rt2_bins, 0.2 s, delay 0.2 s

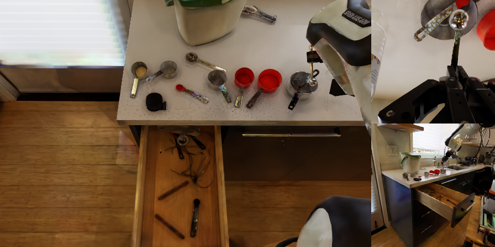R 613 -374 133, 55 -5 -84, 11 99 1, 8. Camera 224 104 691, 44 -11 -89, -24 -97 0

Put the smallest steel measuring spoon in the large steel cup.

0 128 128 127 128 128 128 255
